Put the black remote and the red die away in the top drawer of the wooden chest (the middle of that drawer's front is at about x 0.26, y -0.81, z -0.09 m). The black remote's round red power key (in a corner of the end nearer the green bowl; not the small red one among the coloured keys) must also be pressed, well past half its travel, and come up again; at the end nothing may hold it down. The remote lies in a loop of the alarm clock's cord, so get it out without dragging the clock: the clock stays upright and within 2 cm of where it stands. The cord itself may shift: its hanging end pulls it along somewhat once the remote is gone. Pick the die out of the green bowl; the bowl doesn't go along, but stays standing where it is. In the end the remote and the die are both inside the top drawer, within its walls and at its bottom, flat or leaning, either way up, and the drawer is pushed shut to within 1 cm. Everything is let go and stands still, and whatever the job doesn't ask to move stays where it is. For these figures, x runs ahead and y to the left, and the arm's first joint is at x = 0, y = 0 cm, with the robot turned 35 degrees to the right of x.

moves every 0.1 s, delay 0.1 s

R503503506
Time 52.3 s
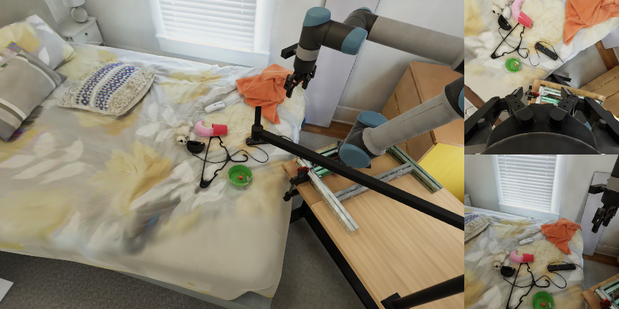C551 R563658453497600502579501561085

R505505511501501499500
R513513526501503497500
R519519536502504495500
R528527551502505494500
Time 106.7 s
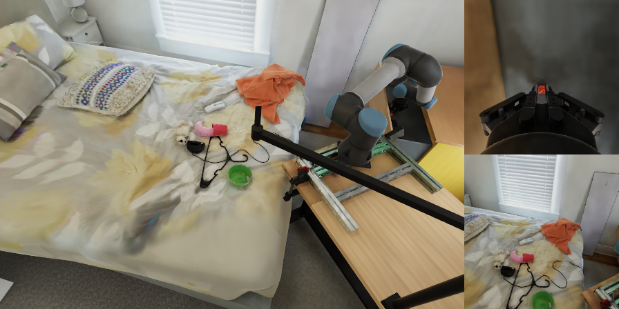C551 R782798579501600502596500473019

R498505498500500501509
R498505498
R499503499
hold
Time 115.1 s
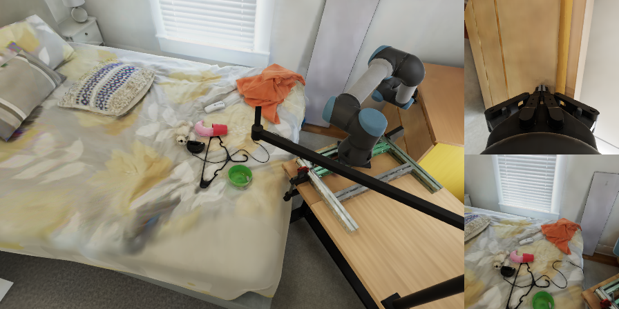C551 R803769574579557480555418483001

hold
hold
R494498502500500500514
R488495504
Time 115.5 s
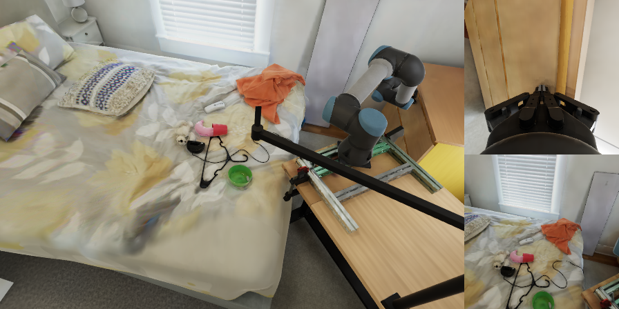C551 R803769574579557480555418483002

R471485508500500500530
R459475512501500499518
R451466514501499499540
R453464515501499499540
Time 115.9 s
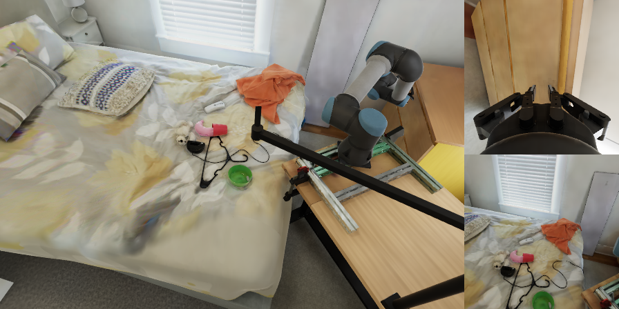C551 R792766577579558480555418484031

R465469512500500500540
R476477509500500499540
R489487505501500499528
R494491503501500499516
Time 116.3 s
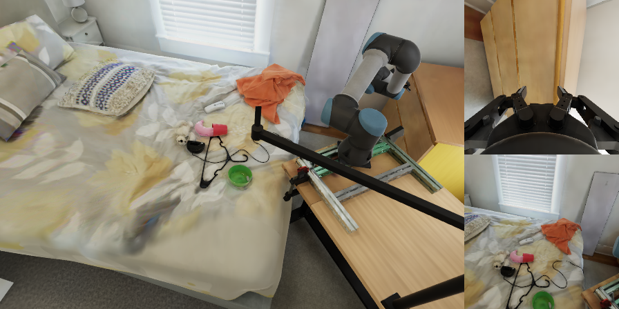C551 R781758580579557480555418484075

R499493503
R499493503
R499493503
R499493503
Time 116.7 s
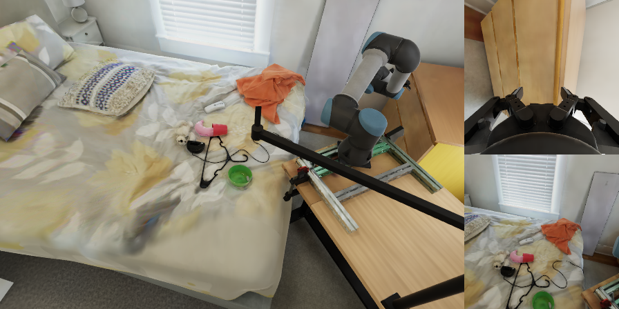C551 R780757580579557480555418484085

R500495502
R500497501
hold
hold
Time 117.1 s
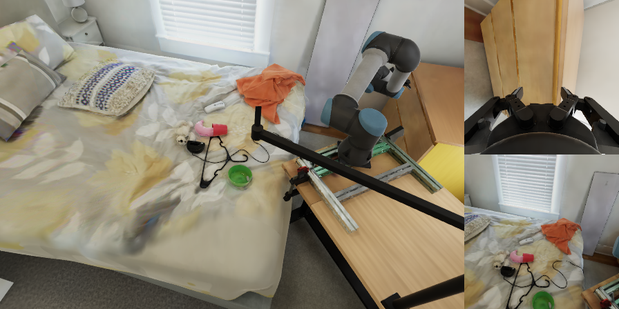C551 R780756581580557480555418483085

hold
hold
hold
hold
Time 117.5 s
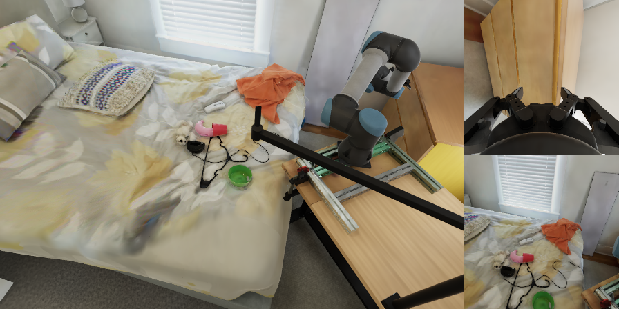C551 R780756581580557480555418483085

hold
hold
hold
hold
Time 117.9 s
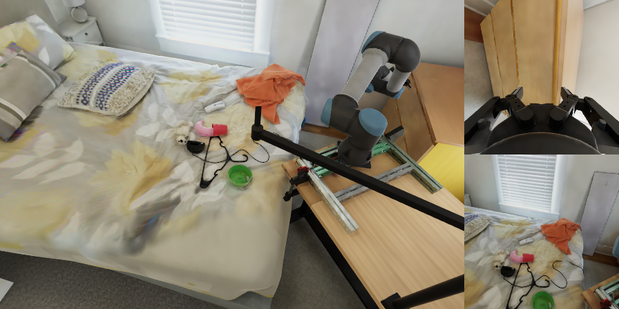C551 R780756581580557480555418483085

hold
hold
hold
hold
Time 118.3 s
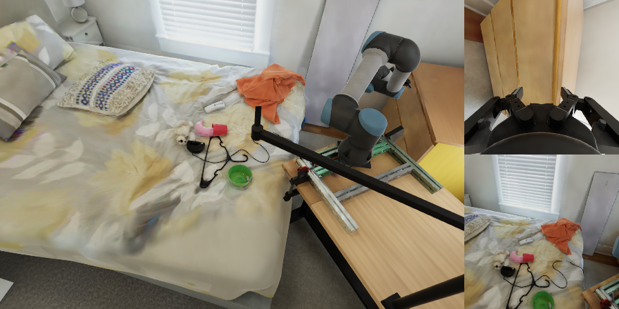C551 R780756581580557480555418483085

done
